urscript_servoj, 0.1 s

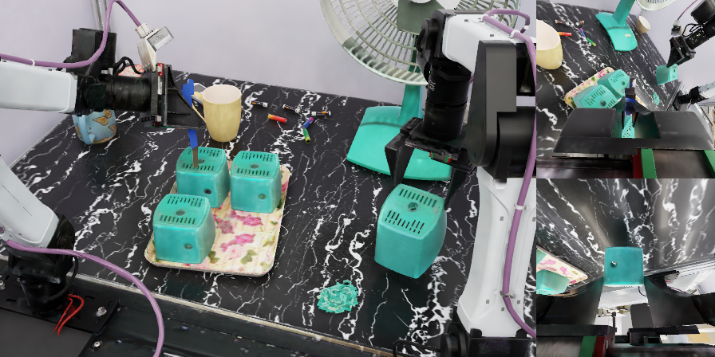R joints 17 106 92 -81 1 35, 280 -202 142, -5 -3 -100, -31 -95 5, 80. L joints 2 68 35 5 51 -11, 305 184 181, 59 -76 -28, -58 -64 51, 11. Camera -475 -183 714, 76 23 -61, 30 -95 0
servoj([0.3006, 1.8415, 1.6134, -1.4123, 0.0149, 0.6138]) # right
rq_move(18) # right
servoj([0.0371, 1.1820, 0.6187, 0.0939, 0.8979, -0.1910]) # left
rq_move(223) # left

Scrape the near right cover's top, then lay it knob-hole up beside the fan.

servoj([0.4067, 1.6926, 1.5187, -1.2648, 0.1853, 0.6440]) # right
rq_move(139) # right
rq_move(255) # left
